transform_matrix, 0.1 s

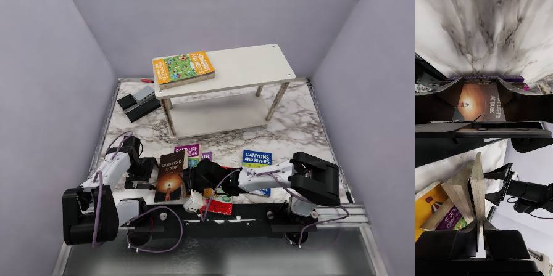R 144 139 95, 6 85 -53, 2 53 85, 9. L 156 268 24, -1 -9 -100, 100 -5 -1, 80. Camera -110 43 851, 49 -1 -87, -1 -100 0
right matrix: -0.998 0.023 0.058 0.144 0.061 0.527 0.848 0.139 -0.011 0.850 -0.527 0.095; gripper: 0.009
left matrix: 0.053 0.999 -0.011 0.156 0.994 -0.053 -0.092 0.268 -0.092 -0.006 -0.996 0.024; gripper: 0.080

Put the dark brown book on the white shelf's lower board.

right matrix: -0.997 0.020 0.070 0.142 0.072 0.390 0.918 0.138 -0.009 0.921 -0.390 0.114; gripper: 0.000
left matrix: 0.063 0.998 -0.018 0.156 0.993 -0.064 -0.101 0.299 -0.102 -0.012 -0.995 0.044
